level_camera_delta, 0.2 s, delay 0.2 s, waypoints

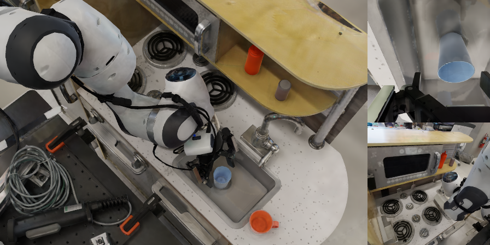R 95 1146 387, 30 88 -37, 74 3 67, 78. Camera 1155, 0 90 43, 100 0 0

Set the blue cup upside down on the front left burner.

R509517501503499498499
